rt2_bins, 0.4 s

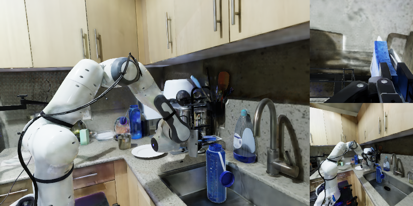R 769 181 96, 98 8 -16, -15 -8 -99, 10. Camera 35 -666 460, 45 89 -12, 89 -46 -6

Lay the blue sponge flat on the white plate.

0 73 127 136 128 130 127 255
